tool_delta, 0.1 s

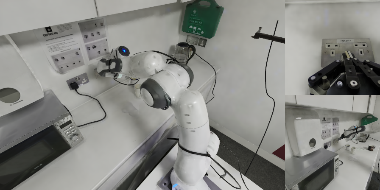R -284 537 890, -54 66 52, -71 -1 -71, 0. Camera 770, 0 67 74, 100 1 0

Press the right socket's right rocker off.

R486498519500497499501
